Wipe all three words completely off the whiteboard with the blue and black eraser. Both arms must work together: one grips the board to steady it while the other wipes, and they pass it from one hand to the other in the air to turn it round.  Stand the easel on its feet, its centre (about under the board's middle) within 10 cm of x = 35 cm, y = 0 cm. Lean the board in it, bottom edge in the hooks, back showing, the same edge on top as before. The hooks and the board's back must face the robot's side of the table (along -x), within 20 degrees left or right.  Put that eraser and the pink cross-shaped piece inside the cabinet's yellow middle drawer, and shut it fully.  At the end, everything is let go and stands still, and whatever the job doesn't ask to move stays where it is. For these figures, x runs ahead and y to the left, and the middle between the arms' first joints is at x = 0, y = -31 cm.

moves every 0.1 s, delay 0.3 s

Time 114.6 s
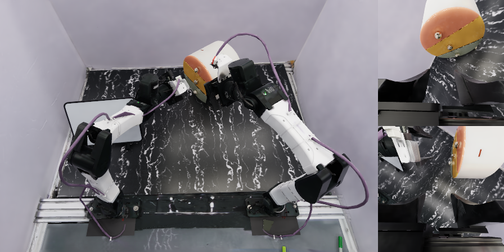C559 R519666384453561564580499560070 L483691417563528572545562436070

done
